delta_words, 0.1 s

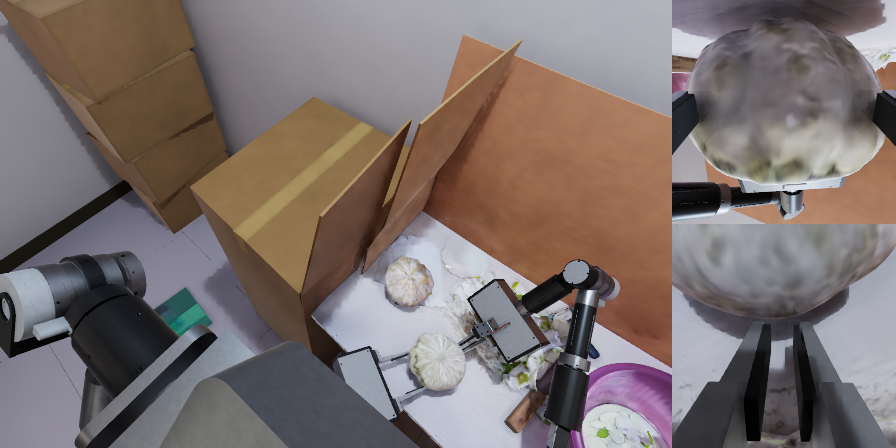R 299 828 224, -52 83 -22, -34 4 94, 9. L 168 835 168, 91 26 33, -34 0 94, 71. Camera 882, 0 83 56, 100 0 0

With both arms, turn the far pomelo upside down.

R right 0 tipnear 1 ccw 1 tipleft 1 open 1 L up 1 away 3 tipaway 0 open 11
